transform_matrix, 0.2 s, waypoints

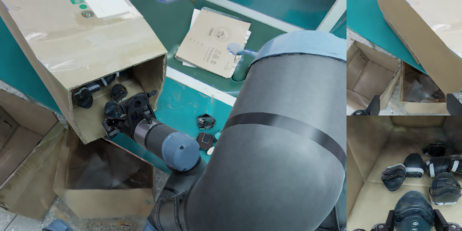R 476 117 77, 63 58 -52, 59 -79 -17, 55. L 368 361 419, 48 2 -88, 0 -100 -2, 88. Camera 97 -16 756, 47 -5 -88, -6 -100 3
right matrix: 0.504 0.594 0.626 0.476 0.201 -0.786 0.584 0.117 0.840 -0.169 -0.516 0.077; gripper: 0.055
left matrix: 0.879 -0.003 0.477 0.368 -0.013 -1.000 0.018 0.361 0.477 -0.022 -0.879 0.419; gripper: 0.088

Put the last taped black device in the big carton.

right matrix: 0.505 0.594 0.626 0.480 0.202 -0.787 0.583 0.121 0.839 -0.168 -0.517 0.076; gripper: 0.014
